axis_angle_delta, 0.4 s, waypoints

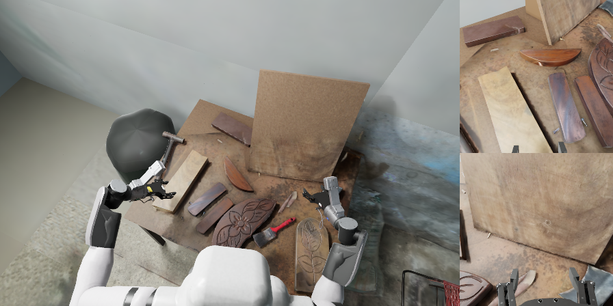R 468 -325 192, 79 21 -58, 26 -97 0, 70. L 438 291 172, 42 -51 -75, -78 -63 -1, 56. Camera 18 25 1260, 49 1 -87, 7 -100 2

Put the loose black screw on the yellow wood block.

left position: -1.7 -0.9 -2.3; rotation: 0.39 0.19 -0.90 22.5; gripper: 4.2
